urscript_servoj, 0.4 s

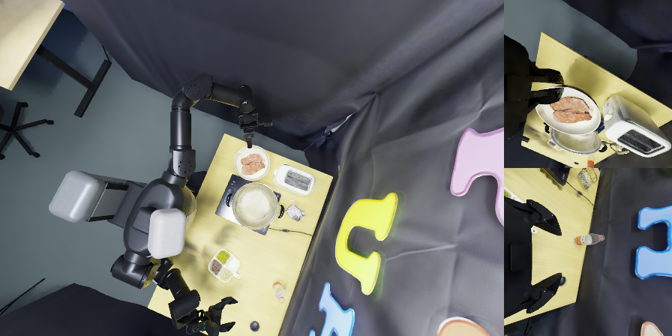R joints -4 -8 -18 -133 37 71 67, 483 -354 235, 78 18 -60, 24 -97 3, 92. L joints -63 115 -85 -98 130 63 1, 199 498 187, 19 -38 -91, 47 -78 42, 7. Camera 337 202 1446, -6 14 -99, 93 38 0
servoj([-0.0624, -0.1465, -0.3087, -2.3219, 0.6447, 1.2318, 1.1678]) # right
rq_move(0) # right
servoj([-1.0932, 2.0145, -1.4876, -1.7158, 2.2656, 1.1002, 0.0183]) # left
rq_move(236) # left

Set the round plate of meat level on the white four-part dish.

servoj([-1.0823, 2.0507, -1.4826, -1.8805, 2.4203, 1.0178, 0.1653]) # left
rq_move(255) # left
